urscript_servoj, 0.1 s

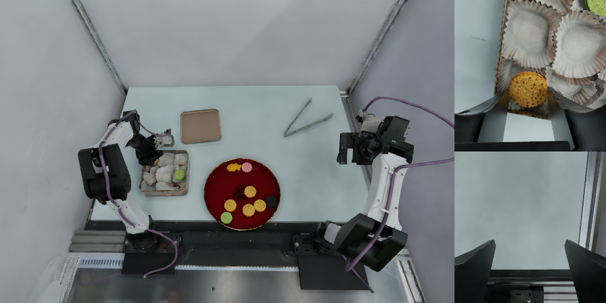R joints -28 69 67 -57 -15 -23, 254 -399 201, 56 1 -83, 1 -100 0, 85. L joints 11 103 71 -55 18 83, 327 351 59, 12 -30 -95, -95 -30 -3, 47. Camera -169 6 959, 51 3 -86, 2 -100 -2
servoj([-0.4813, 1.2026, 1.1709, -0.9977, -0.2675, -0.4016]) # right
rq_move(0) # right
servoj([0.1839, 1.7934, 1.2352, -0.9530, 0.3181, 1.4552]) # left
rq_move(114) # left

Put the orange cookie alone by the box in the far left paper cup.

servoj([0.1928, 1.8019, 1.2460, -0.9780, 0.3411, 1.4629]) # left
rq_move(148) # left
